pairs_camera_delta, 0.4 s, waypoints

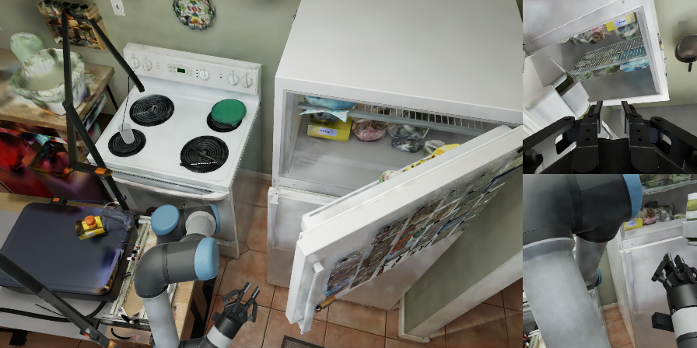R -32 375 1199, 56 -80 19, -81 -58 -4, 22. Camera 1481, 0 -58 -81

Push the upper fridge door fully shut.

position x=+85 y=+87 z=-91 rotation rx=-13.3 ry=+1.9 rz=-1.6 grip=+1
